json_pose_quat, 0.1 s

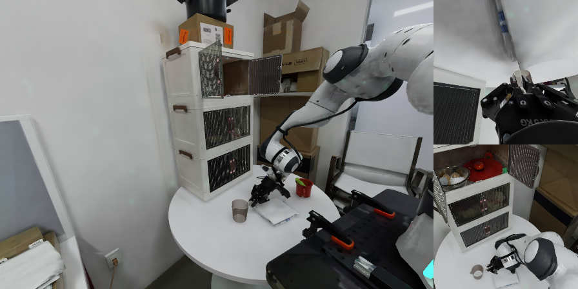R 549 37 56, 18 71 -68, -97 26 1, 20. Camera -5 477 594, 86 -42 -30, -46 -89 -6
{"arm": {"position": [0.549, 0.037, 0.056], "rotation": [0.314, -0.556, 0.728, 0.249], "gripper": 0.020}}

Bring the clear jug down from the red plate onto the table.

{"arm": {"position": [0.547, 0.041, 0.060], "rotation": [0.321, -0.554, 0.728, 0.246], "gripper": 0.000}}
